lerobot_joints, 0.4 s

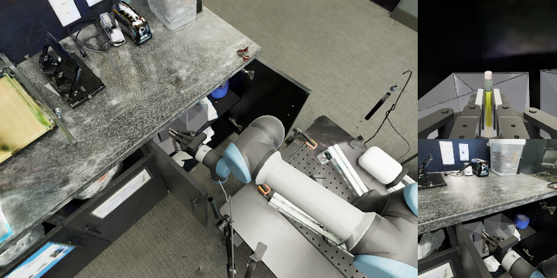R joints -172 10 65 -249 -85 6, 746 257 181, 97 21 -10, 20 -97 -11, 7. Camera 225 490 1231, 34 -29 -89, -64 -77 0
{"j1.pos": -172.3, "j2.pos": 10.3, "j3.pos": 65.0, "j4.pos": -249.4, "j5.pos": -85.2, "j6.pos": 5.7, "grip.pos": 8}

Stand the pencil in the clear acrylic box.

{"j1.pos": -172.5, "j2.pos": 10.5, "j3.pos": 64.9, "j4.pos": -249.1, "j5.pos": -85.0, "j6.pos": 4.9, "grip.pos": 0}
